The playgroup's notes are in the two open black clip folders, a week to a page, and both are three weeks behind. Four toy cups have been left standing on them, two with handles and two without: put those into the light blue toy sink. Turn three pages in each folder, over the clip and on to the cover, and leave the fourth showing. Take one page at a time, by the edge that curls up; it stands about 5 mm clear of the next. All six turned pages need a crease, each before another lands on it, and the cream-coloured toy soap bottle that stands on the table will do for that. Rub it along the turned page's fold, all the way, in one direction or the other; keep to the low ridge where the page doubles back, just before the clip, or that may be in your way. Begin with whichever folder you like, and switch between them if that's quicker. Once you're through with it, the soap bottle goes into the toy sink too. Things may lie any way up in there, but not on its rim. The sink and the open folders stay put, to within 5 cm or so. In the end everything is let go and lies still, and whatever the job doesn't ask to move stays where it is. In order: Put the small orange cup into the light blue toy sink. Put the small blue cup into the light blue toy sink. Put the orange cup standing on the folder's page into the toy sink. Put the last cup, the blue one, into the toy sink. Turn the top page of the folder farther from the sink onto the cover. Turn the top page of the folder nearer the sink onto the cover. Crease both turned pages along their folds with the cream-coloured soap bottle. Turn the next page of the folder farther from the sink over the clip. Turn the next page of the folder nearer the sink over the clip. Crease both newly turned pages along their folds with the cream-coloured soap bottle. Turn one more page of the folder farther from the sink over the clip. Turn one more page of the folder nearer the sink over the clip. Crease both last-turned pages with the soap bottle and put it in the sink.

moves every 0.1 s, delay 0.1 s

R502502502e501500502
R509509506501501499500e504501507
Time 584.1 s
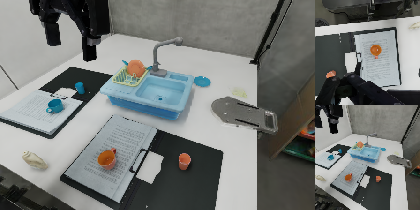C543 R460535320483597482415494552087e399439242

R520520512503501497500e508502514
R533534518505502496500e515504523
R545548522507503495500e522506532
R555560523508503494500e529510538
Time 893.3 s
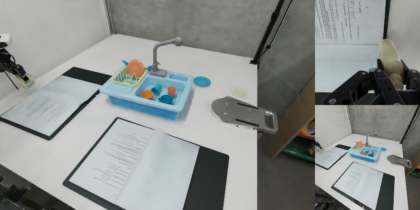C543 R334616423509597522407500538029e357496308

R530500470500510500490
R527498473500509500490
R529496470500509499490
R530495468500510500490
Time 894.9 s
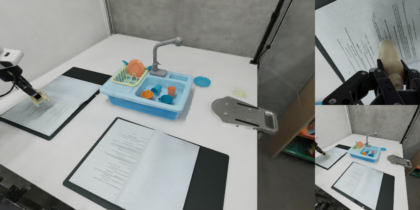C543 R367617391516597517429500570029e359474297

R531494471501511500490
R524494478501509500490
R525494477501509500490
R526493476502510500490
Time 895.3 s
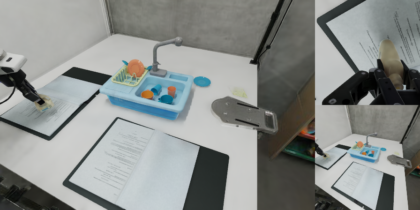C543 R375617383518597515436500576029e360471295

R530494472502511500490
R523494479502508500490
R524494478502509500490
R525493477502510500490
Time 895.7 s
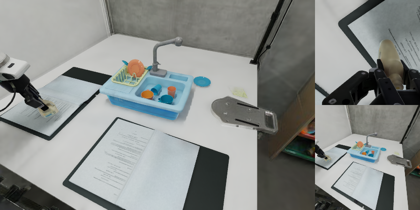C543 R384617373519597513444500583029e362467293

R529493474502511500490
R523493481501508500490
R524493480501509501490
R525493480502510501490
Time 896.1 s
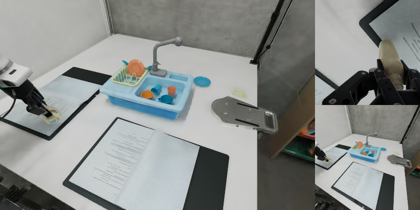C543 R392617365521597511452501588029e364465292

R530493476502511501490
R524493483502509501490
R526493482502509501490
R528493482502510501490
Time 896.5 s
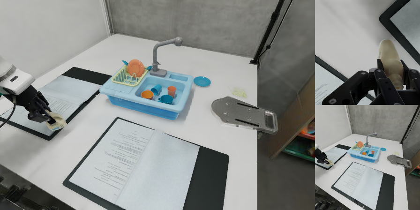C543 R400617357522597509461501592029e366463290

R532493478502511501490
R526494485502509501490
R526493484503509501490
R528493483503510501490
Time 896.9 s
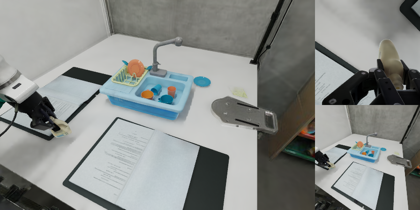C543 R408617348523597506470501595029e369461290

R532493479503511501490
R526494486502509501490
R527493486502509501490
R529493485503510501490
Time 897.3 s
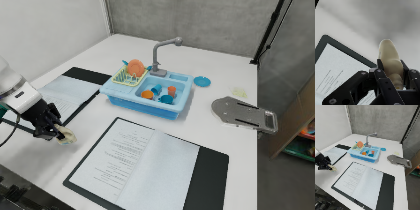C543 R416617340524597504480501598029e373459290

R533494481503511501490
R526494487503509501490
R527494486503509501490
R528494485503510501490
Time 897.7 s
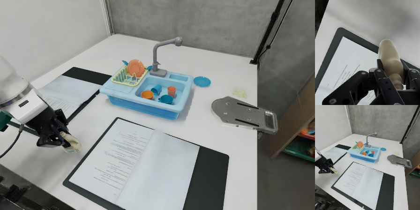C543 R425617331525597502490500599029e378458290

R532495481503511501490
R525496487503509501490
R527496487503509501490
R528497486503509501490
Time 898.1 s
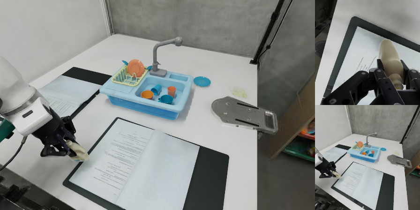C543 R433617323525597500501500600029e383457290

R532498482503510501490
R526498488503508501490
R528498487503508501490
R529498486503508501490
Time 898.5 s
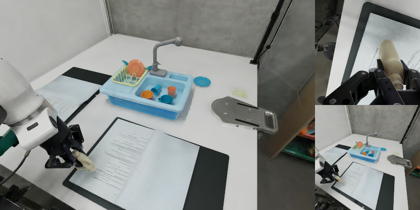C543 R442618314525597497513500599029e391457290

R534499483503509501490
R528499489503507501490
R530500488502507501490
R532500486502507501490
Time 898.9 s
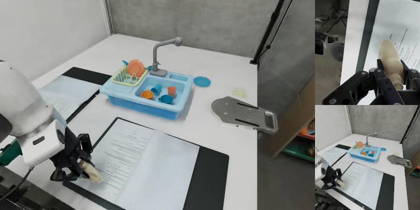C543 R450618306524597495524499597029e398457290

R534501484502507501490
R530501488502505500490
R529502489502505500490
R525502493502504500490
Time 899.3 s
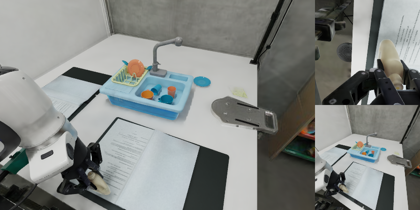C543 R457619299523597493532499595029e405457289

R523503494502503500490
R522503496502502500490
R520503498502501499490
R519503500501501499490
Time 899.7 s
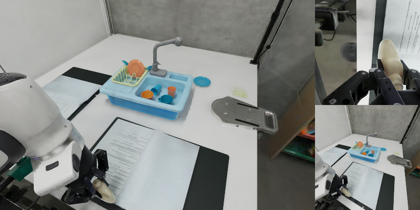C543 R461619294522597493538499593029e410457287

R517503501
R517503502501500499490
R517504501
R518504501501500499490
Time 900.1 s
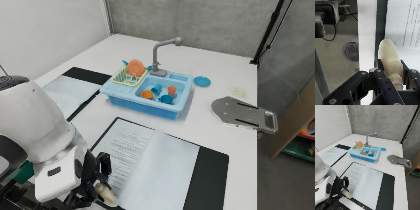C543 R463619292522597492540498592029e412457286

R517504502
R515504504
R513504507
R512504508
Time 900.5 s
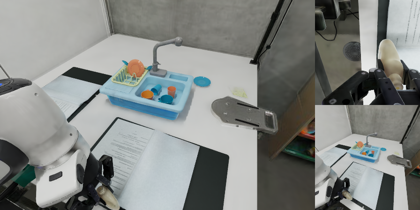C543 R464619291522597492542498591029e414457286

R511504508
R511504507
R510503505
R507503503
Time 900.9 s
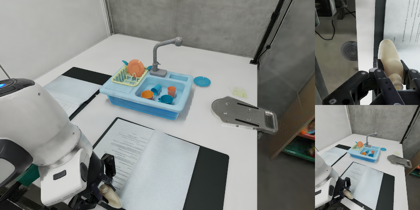C543 R466620292522597493540497591029e415458286

R503502502
hold
hold
R498499500
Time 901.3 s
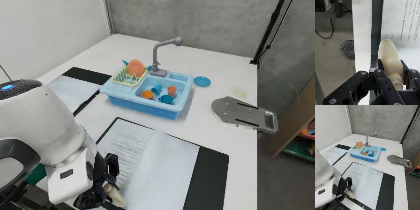C543 R468621293523597493540497592029e416459287

R499498500
R499498500
R499498500
R499498500
R499498500
R499498500
R499498500
R499505500
R499511500
R499514499
R499516498
R501517498
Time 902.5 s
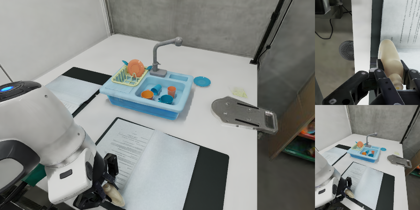C543 R467622293523597494539497592029e417460288

R502517499
R504516503
R505515506
R507512513
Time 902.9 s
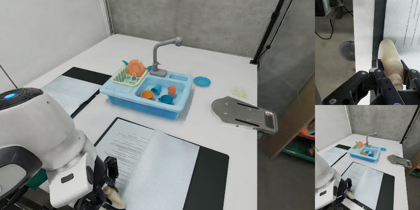C543 R467624293523597493539497592029e419462289

R510512520
R513512527
R516512534
R519512540
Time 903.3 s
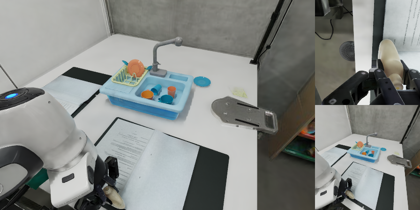C543 R467624293522597493539498592029e418462289

R521512546
R522512550
R516513537
R512512526
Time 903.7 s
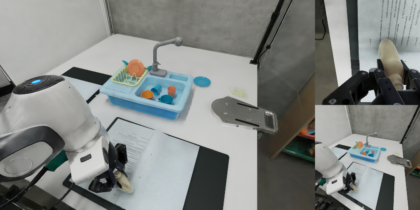C543 R472624304523597495538495592029e417463291

R500500500500500500490
R500500500
R497500492
R497500493
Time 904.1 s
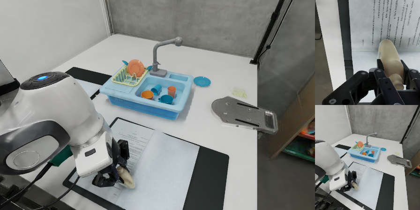C543 R473624306523597496538495592029e417464292

R498500495
R498500495
R499500496
R499499497
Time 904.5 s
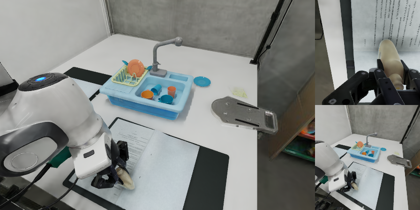C543 R472624305523597496538495592029e417464292

R499499497
R499499498
hold
hold
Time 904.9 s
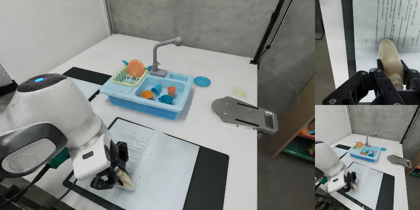C543 R472624305523597495538495592029e417464292

hold
hold
hold
hold
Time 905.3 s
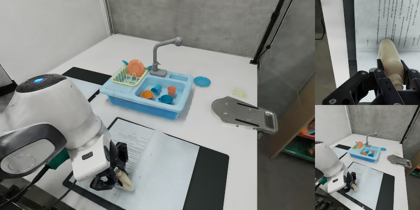C543 R472624304523597495538495592029e417464291

R498494496
R495490490
R493488483
R490488480
R490490479500501500490
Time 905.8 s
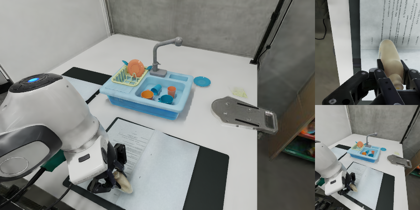C543 R471622301523597495538496592029e417462290

R491493481
R493495484500501500490
R496497490
R498498492
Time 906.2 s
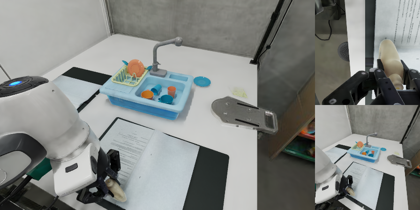C543 R467621295521597494540497592029e416459287

R500498493
R500498492
R499498492500500499490
R498498492
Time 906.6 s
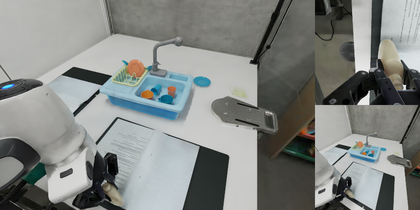C543 R467621293521597493540497592029e416459286

R499498495
R501498497
R502498499
R503498501
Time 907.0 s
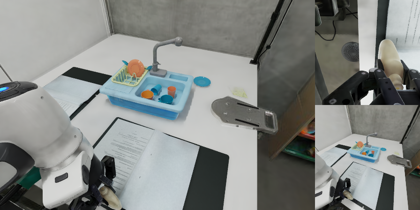C543 R465621291521597493540498592029e416458286

R503498501
R504498501
R503499501
R502499500
hold
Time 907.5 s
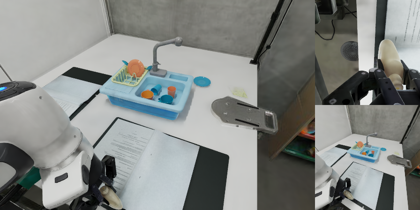C543 R466620291522597493540497592028e416458286

hold
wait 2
R500507501
R500514502
R500516501
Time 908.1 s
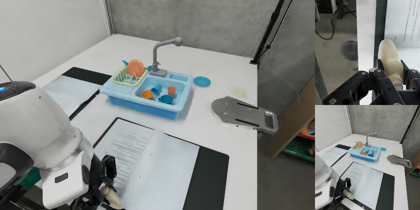C543 R466620291522597494539497592028e417459286

R500519501
R500520501
R501520502
R503519508
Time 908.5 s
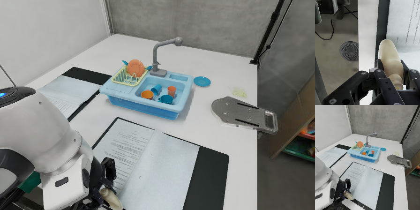C543 R466622290522597494539497592028e419460286

R506517513
R508515519
R510514523
R509513525
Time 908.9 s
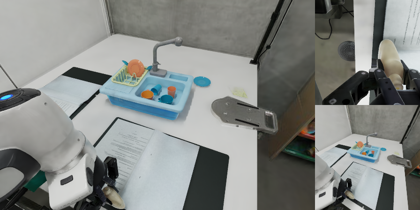C543 R467623293523597495538496592028e420462288

R508513526498503501490
R508513527498503501490
R508512527498503501490
R509512525498503500490
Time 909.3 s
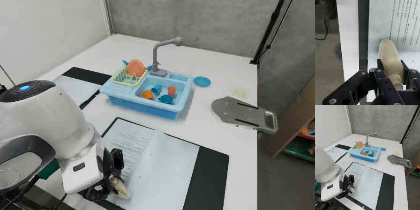C543 R470624300522597496538495593028e419462289

R510512524497503500490
R510512523497503500490
R510513524497503500490
R510513525498503500490
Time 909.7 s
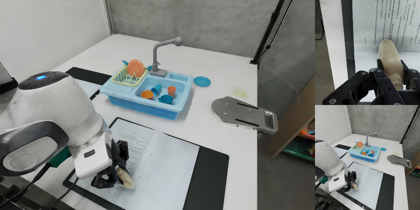C543 R473623307522597496537495593028e417463291

R510513525498503500490
R510513524498503500490
R510513524497503500490
R509513525497503500490
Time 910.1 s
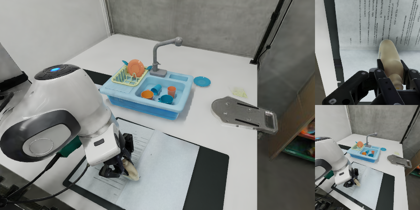C543 R476623313522597496537495593028e416465293

R509513526497503500490
R508513526498503500490
R509513526498504500490
R509513525498504500490
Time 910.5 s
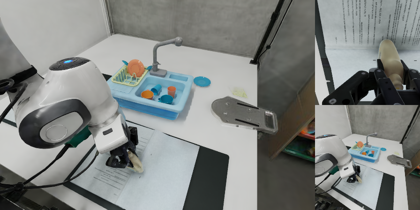C543 R479623320523597496537495593028e415466295

R509514526498503500490
R508514526498503501490
R508514526498503501490
R508514526498503500490
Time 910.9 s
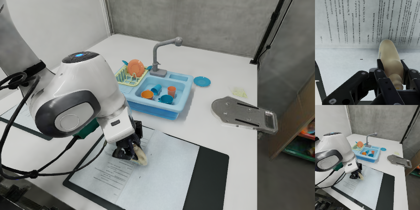C543 R482623326522597496537495593028e415468297

R508514527498503500490
R507515527497503500490
R506515528497503500490
R506515528497503500490
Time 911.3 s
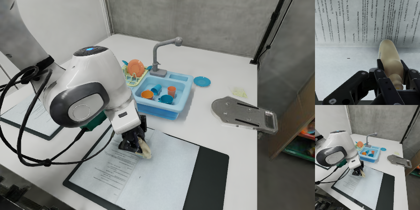C543 R485623332522597496537495593028e415470298

R506516528498503500490
R506516528498503500490
R507516527498503501490
R506516527498503501490
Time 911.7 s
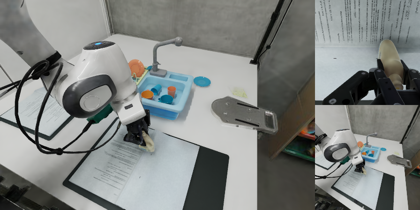C543 R488623338523597496538495593028e415473300

R506515528498503501490
R506516528498503500490
R506516528498503500490
R505517528498503500490
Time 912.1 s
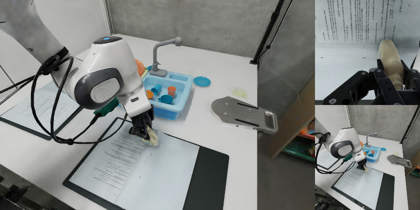C543 R491623344523597496538495592028e415475302

R505517529498502501490
R504517529498502501490
R505517529498502501490
R505518529498503501490
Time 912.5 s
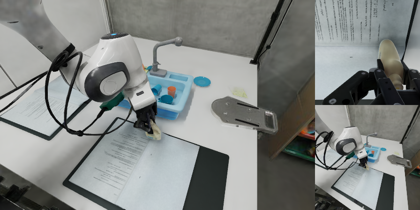C543 R494623350523597496538495593028e416478304

R505518529498503501490
R503512526498503501490
R502506523498502501490
R499493517498502501490
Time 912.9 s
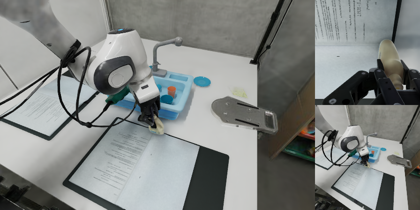C543 R497622357523597495538495592028e416480305

R496482512498502501490
R492487508498502501490
R488493507498502501490
R486501505498502502490
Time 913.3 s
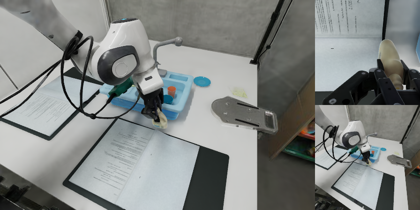C543 R500616359524597496539495592028e415479305

R486507503497502502490
R486510502497502502490
R487510502497502501490
R489508504
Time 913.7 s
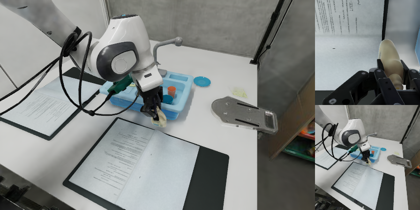C543 R498615359522597495539496592028e415478305

R494507503
R499506502
R503505500
R505503500
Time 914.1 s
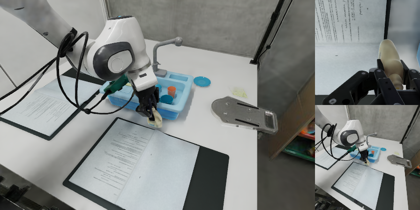C543 R495617360522597493540498592028e413479305

R505501502
R503499503
R501499503
hold
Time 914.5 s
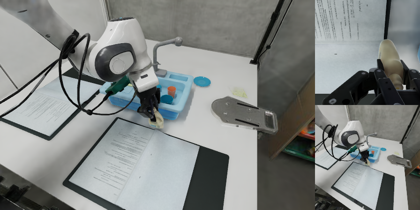C543 R496617360523597493540498591028e413480306

hold
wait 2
R499477500500491502490
R500454501500483502490
R500439504500476503490
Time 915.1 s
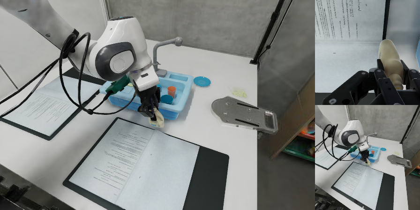C543 R497616361523597493537498593028e413479305

R497430504501473505490
R495444507501472506490
R493461509500471506490
R492481515500470506490
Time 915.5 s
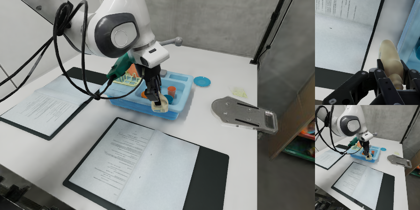C543 R500599365523597498513499599028e414471299

R493495520500470505490
R496501526500470504490
R499503530500470504490
R503505532500470504490
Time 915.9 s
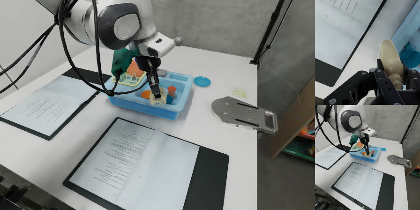C543 R498596370518598503484500599028e418469296

R505507534500470503490
R507508535500470503490
R507508535500470503490
R507508536500470503490
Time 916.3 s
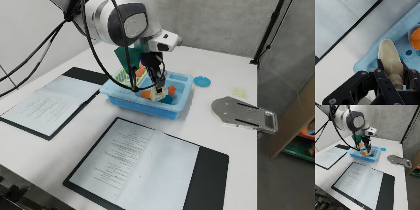C543 R499597379514599507457499590028e423473297

R507508537500470503490
R508508539500472503490
R508509539501476502490
R507508533501482501490
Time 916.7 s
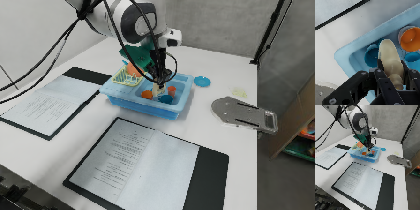C543 R500599388508599509434499575028e429480299

R506508530501488501490
R505507527501492501490
R504505525501494501490
R503504520502495500490
